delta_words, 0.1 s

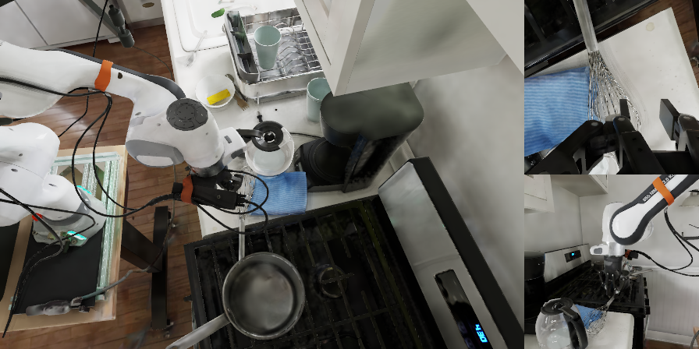R -113 824 358, 6 100 1, -98 6 19, 34. Camera 958, 0 90 44, 100 0 0

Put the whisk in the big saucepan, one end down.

R right 21 down 3 near 30 ccw 5 tipleft 3 open 1
